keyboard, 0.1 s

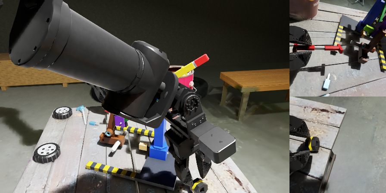R 132 412 407, 27 96 9, -86 29 -42, 29. L -143 391 807, 53 71 -46, -83 56 -8, 12. Camera 467, 0 41 91, 100 0 0

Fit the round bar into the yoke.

L> a2 f1 s16 i1 e3 l4 x12
